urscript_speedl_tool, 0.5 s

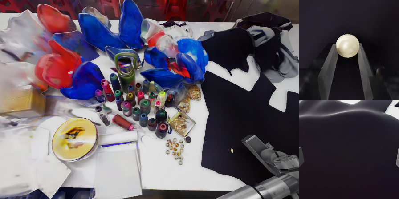R 777 643 -34, -2 40 92, 100 2 1, 80. L 499 691 107, 38 90 23, 55 -1 -84, 18. Camera 744, 2 88 48, 100 -2 0

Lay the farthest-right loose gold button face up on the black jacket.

speedl(in_tool([0.000, 0.000, 0.000, 0.00, 0.00, 0.00]), a=5) # right
rq_move(1) # right
speedl(in_tool([-0.005, -0.002, 0.007, 0.00, 0.00, 0.00]), a=5) # left
rq_move(215) # left
